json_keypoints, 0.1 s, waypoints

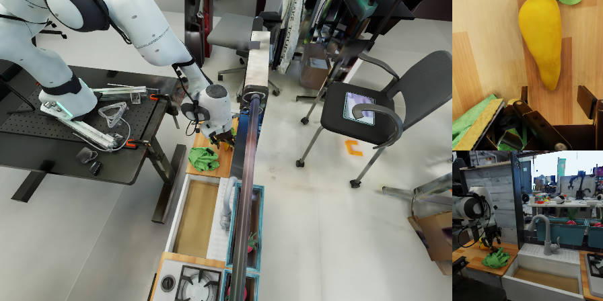R 638 11 26, 9 0 -100, 100 -5 9, 59. Camera 738 -485 817, -10 52 -85, 98 20 0
{"arm": {"points": [627.6, 10.8, 145.7, 598.5, 12.9, 22.7, 677.6, 9.1, 29.6]}}

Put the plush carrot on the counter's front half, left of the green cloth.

{"arm": {"points": [622.0, 44.7, 186.6, 581.1, 40.6, 65.1, 671.4, 49.1, 68.3]}}
